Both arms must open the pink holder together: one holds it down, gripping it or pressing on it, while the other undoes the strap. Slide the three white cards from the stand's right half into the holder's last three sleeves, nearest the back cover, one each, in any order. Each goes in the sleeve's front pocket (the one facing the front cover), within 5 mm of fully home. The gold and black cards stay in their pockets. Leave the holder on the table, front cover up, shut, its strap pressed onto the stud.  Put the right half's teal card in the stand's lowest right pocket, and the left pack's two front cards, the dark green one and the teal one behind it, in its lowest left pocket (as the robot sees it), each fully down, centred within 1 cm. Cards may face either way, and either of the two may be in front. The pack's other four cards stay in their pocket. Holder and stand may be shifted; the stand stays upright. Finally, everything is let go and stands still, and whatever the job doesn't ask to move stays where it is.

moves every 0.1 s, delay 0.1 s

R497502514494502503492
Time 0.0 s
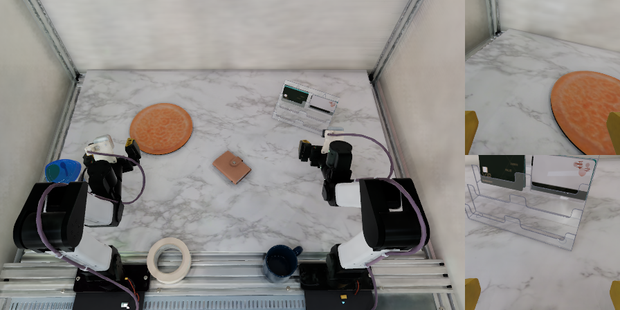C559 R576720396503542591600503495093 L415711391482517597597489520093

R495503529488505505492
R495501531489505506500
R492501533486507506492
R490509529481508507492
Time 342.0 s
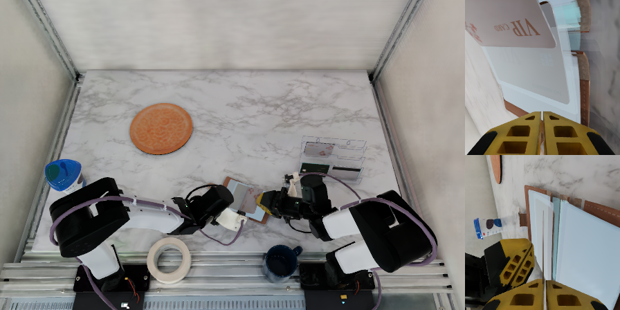C559 R523728350417544534540590483000 L502735356537573558456568442000

R502504500 L498508495497501502500
R502505501 L498508495497501502500
R502505501 L498508495497501502500
R502504500 L498508495497501502500
R503504499 L498509495497501503500
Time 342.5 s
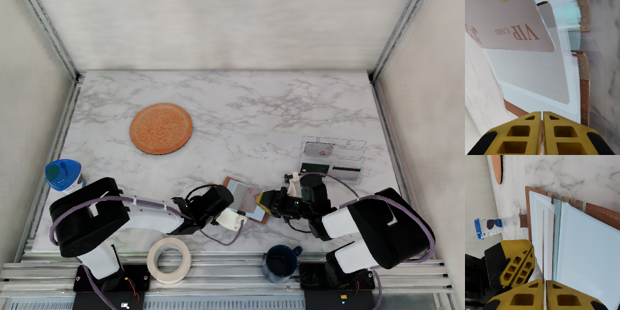C559 R523728350417544535540590483000 L501735356537573558456568442000

R503504499 L498508495497501502500
R503504499 L498508495497501502500
R503504499 L498508495497501502500
R503504499 L498508495497501502500
R503504499 L498508495497501502500
R502504498 L498508495497501502500
R502504498 L498508495497501502500
R502504498 L498508495497501502500
R502504498 L498508495497501502500
R502504498 L498508495497501502500
R502504498 L498508495497501502500
R500504499 L498508495497501502500
R498504499 L498508495497501502500
R497504500 L498508495497501502500
R496504501 L498508495497501502500
R496504501 L498508495497501502500
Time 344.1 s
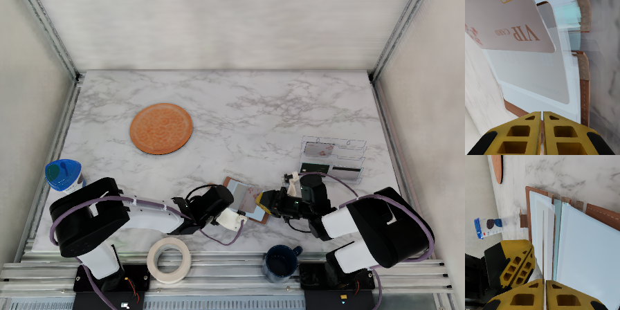C559 R523728350417543535540590484000 L502735356537573558456568442000

R497503501 L498508495497501502500
R498503500 L498508495497501502500
R498503500 L498508495497501502500
R498503500 L498508495497501502500
R498503500 L498508495497501502500
R498503500 L498508495497501502500
R498503500 L498508495497501502500
R497503501498501500500 L498508495497501502500
R495503502499501501500 L498508495497501502500
R493503502 L498508495497501502500
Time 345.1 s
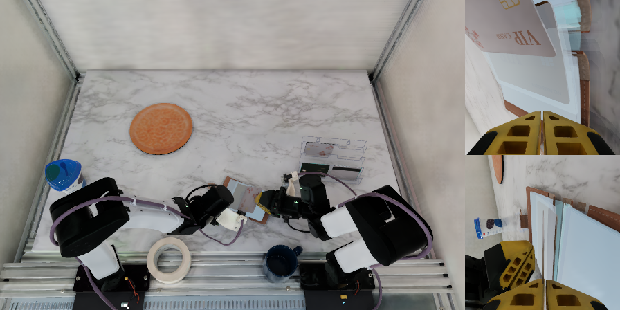C559 R522728351417543535540590484000 L501735356537573558456568442000

R492502502 L498508495497501502500
R494501502 L498509495497501502500
R495502501 L499508495497501502500
R495502500 L499509495497501502500
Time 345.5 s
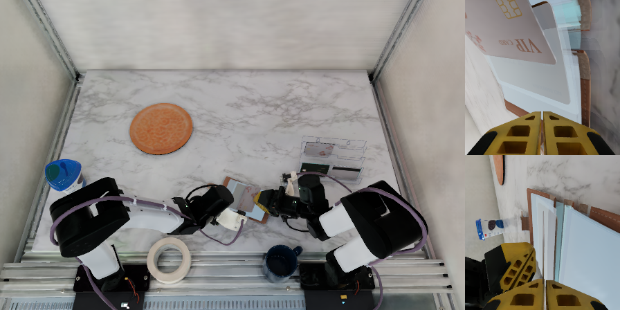C559 R522729351416542535539591484000 L501735356536573558456569442000

R495502500 L499508495497502502500
R495502500 L499508495497502502500
R496502500 L499508495497502502500
R496502500 L499508494497502502500
R496502500 L499508495497502502500
R497501500498500500514 L499508495497502502500
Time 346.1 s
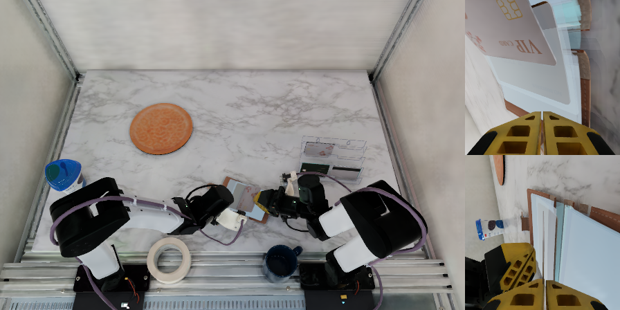C559 R521729351416542535539591484000 L501735356536573558456569442000

R497500500497500500506 L499508495497502502500
R497497500497499501505 L499508495497502502500
R498495498497499502500 L498509494497502503500
R499493498495498496505 L498508494497501502500
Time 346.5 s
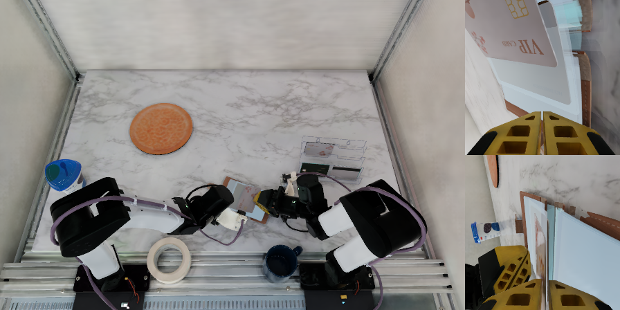C559 R522730352418545536541589482005 L502735356536572559457569442000

R500494496493498489500 L498508494497501502500
R502495495491499483500 L498508494497502503500
R501496494490498480500 L498508494497502503500
R501499494489498479505 L498508494497502503500
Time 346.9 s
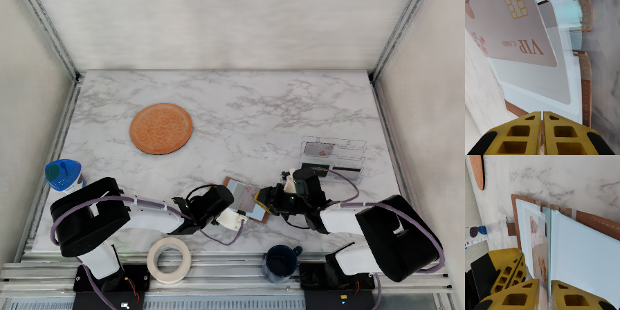C559 R522730352425557533552582476008 L502735356536572559457569442000

R501499495489498479505 L498508494497502503500
R501498495490499480500 L498508494497502503500
R501497496491499480500 L498508494497502503500
R500499497491500480500 L498508494497502503500
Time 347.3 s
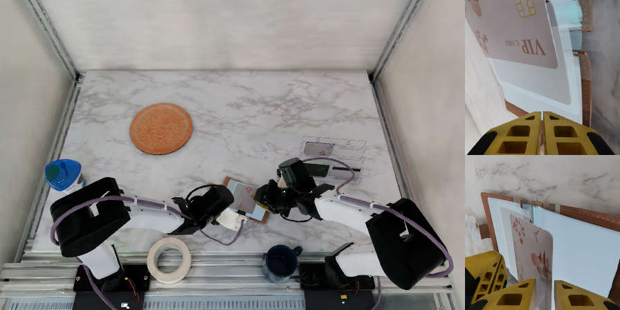C559 R523731351441577524571564469012 L502735356536572559457569442000

R500500498491500480500 L498508494497502502500
R500500499491501480500 L498508494497502503500
R500499500492501480500 L498508494497502503500
R499497500494502487500 L498508494497502502500
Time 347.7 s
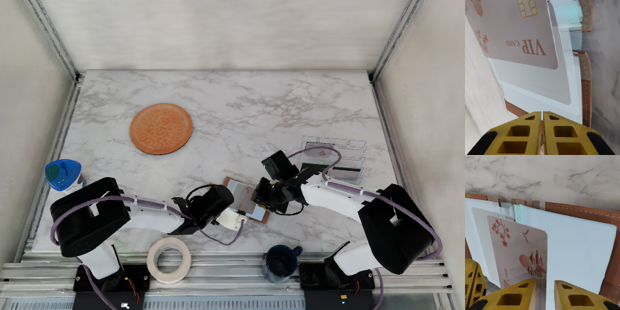C559 R523733350461591515584541466012 L502735356536572559457569442000

R499497499497503494500 L498508494497502503500
R499496499498503499500 L498508494497502503500
R497495500499503501500 L498508494497502503500
R496495500499503502500 L498508494497502503500
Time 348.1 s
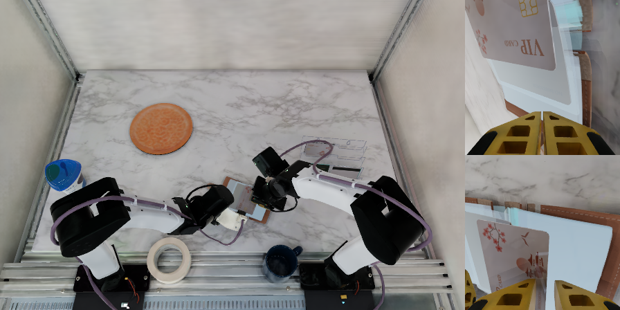C559 R524733351470595512588532466012 L502735356536572559457569442000

R495495501499503502500 L498508494497502502500
R495495501499503503500 L498508494497502503500
R495495501499502503500 L498508494497502503500
R494495502500502503500 L498508494497502503500
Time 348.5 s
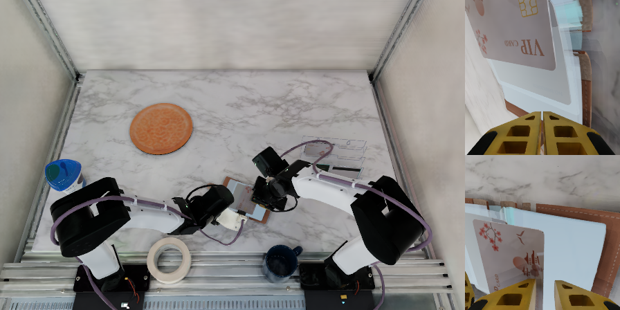C559 R524733350471595512588531464012 L502735356536572559457569442000

R494495502500501503500 L498508494497502503500
R494496502501500503500 L498508494497502503500
R495497502 L498508494497502503500
R496498501 L498508494497502502500
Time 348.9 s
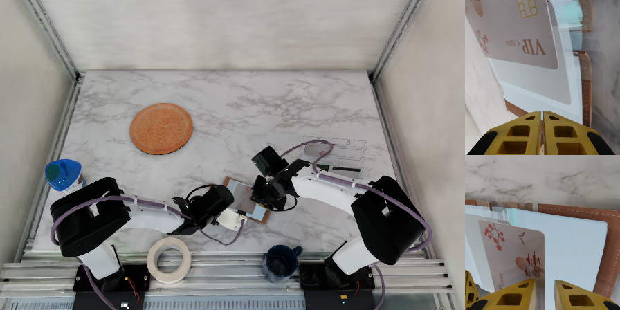C559 R524733351471595512587531462012 L502735356536572559457569442000

R497498501 L498508494497502502500
R498498500 L498508494497502503500
R498498500 L498508494497502503500
R498498500 L498508494497502503500
R498499501 L498508494497502503500
R498499501 L498508494497502503500
R499499501 L498508494497502502500
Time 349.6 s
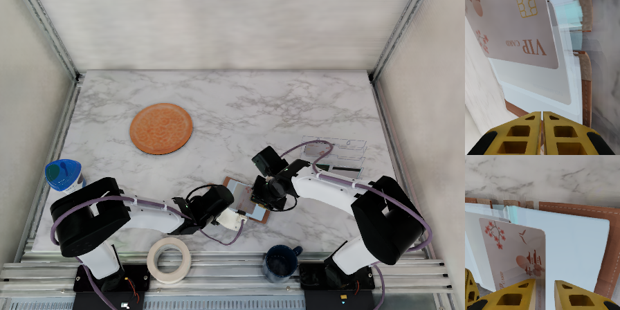C559 R523732350471595511587531462013 L502735356536572559457569442000

R499499501 L498508494497502503500
L498508494497502503500
L498508494497502503500
L498508494497502503500
